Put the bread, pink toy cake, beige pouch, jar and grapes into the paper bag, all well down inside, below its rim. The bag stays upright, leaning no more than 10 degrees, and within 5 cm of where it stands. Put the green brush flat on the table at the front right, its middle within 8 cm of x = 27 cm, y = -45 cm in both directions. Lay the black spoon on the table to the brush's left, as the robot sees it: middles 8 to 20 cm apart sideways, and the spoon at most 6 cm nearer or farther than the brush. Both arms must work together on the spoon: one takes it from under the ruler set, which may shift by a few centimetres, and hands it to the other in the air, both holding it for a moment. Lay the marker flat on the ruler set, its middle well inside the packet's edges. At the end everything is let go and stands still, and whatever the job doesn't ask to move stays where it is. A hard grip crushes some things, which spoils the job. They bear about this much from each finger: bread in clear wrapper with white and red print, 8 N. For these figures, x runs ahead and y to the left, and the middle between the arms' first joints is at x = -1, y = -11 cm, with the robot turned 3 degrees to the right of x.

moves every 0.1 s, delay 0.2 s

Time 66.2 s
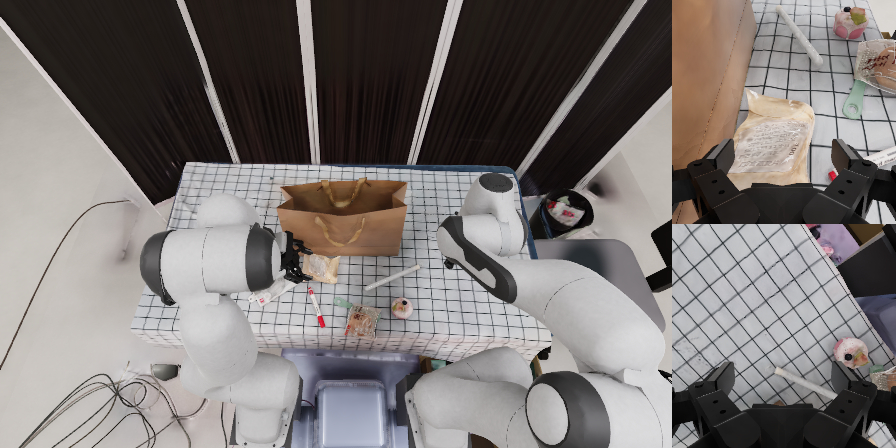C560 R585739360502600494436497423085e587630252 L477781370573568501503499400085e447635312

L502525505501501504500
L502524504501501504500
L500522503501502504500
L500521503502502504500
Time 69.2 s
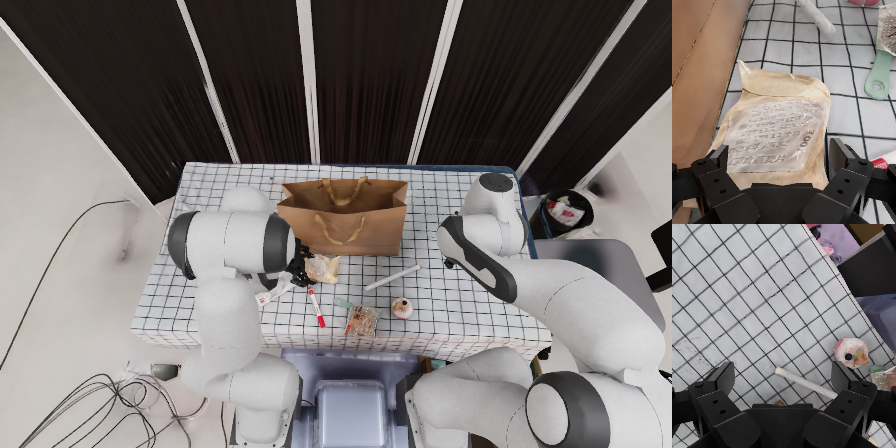C560 R585738360502600494436497423085e587630252 L479793372570571501502500400077e451642323

L501499498500500499460
L501499498500500499460
L501499498500500499460
L501499498
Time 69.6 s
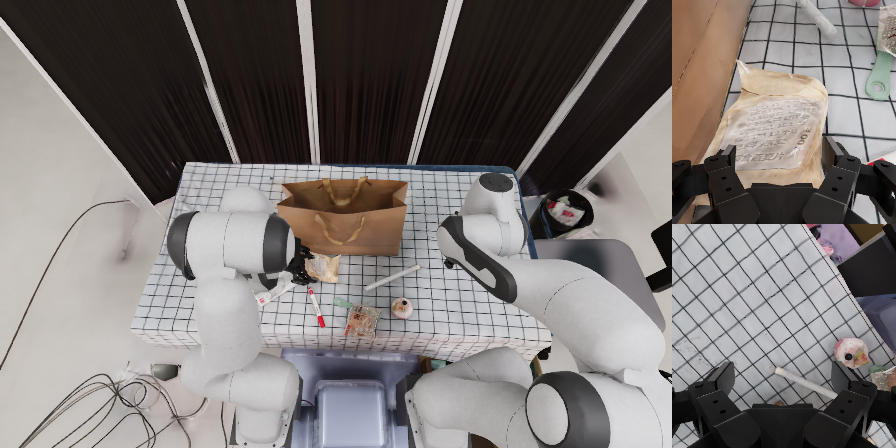C560 R585738360502600494436497423085e587630252 L479793372570571501502500400068e451642323

hold
hold
hold
L500486497
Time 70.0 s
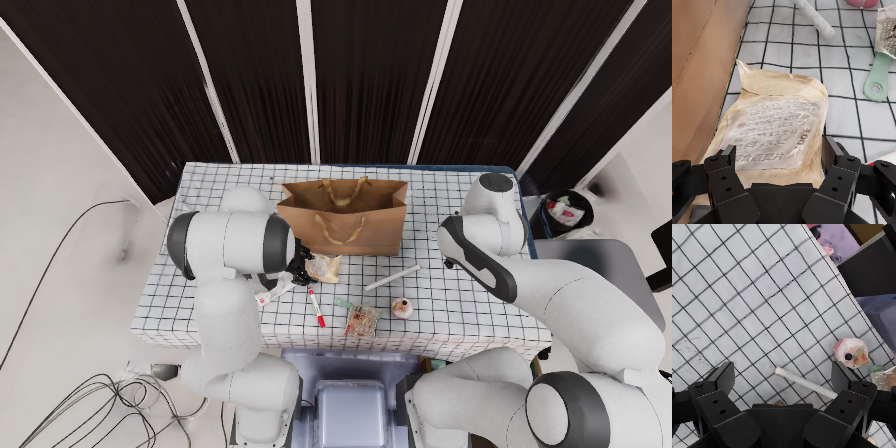C560 R585738360502600494436497423085e587630252 L480792371571571501502500400068e451641322

L500473494
L500449491501501501490
L500429489503503503490
L500415491506506506490
L501408494509509509490
L500407497512511512490
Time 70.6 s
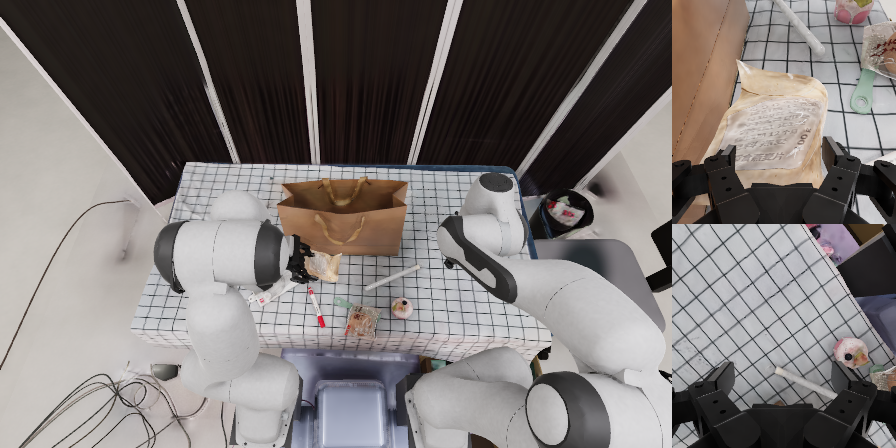C560 R585738360502600494436497423085e587630252 L480782370571571501498502400068e449636312

L499410499513512514490
L498413501514513515490
L499416501514513515490
L500417501513514515490
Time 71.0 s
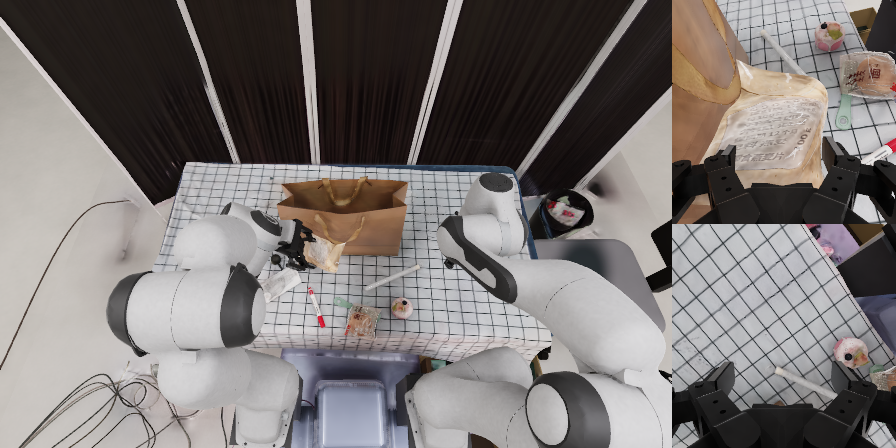C560 R585738360502600494436497423085e587630252 L481753371564577500481516403068e443627283

L500417502513514514490
L498420507512515515490
L497424512512516516490
L496436518512516517490
